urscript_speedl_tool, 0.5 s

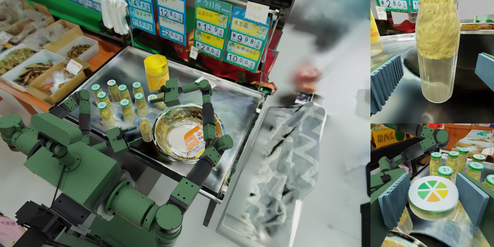R -173 857 795, -95 31 -2, -3 -1 100, 50. L -270 1021 671, 87 9 49, 49 0 -87, 82. Camera 1109, 0 81 59, 100 0 0

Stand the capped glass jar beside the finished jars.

speedl(in_tool([0.000, 0.000, 0.000, 0.00, 0.00, 0.00]), a=5) # right
rq_move(148) # right
speedl(in_tool([-0.028, 0.003, 0.059, 0.00, -0.24, 0.00]), a=5) # left
rq_move(11) # left
